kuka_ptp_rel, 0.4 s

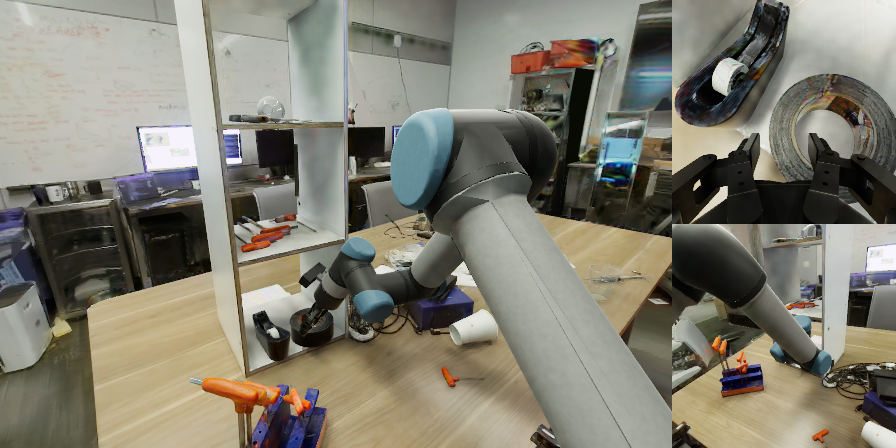R joints -195 -41 95 -166 -69 -40, 768 22 81, 45 26 -86, 49 -87 -1, 44. Camera 90 410 613, 78 -56 -30, -59 -81 -1

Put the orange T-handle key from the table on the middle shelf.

PTP_REL {A1 -2.72, A2 -9.25, A3 10.51, A4 -0.20, A5 1.04, A6 -2.71}
GRIP(44.1)
